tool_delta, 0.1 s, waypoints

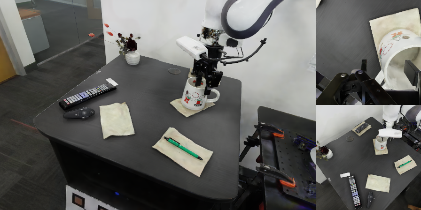R 196 373 569, 2 100 -8, -34 8 94, 61. Camera 481, 5 63 77, 100 -9 0

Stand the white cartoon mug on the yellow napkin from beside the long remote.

R496492430499499500527
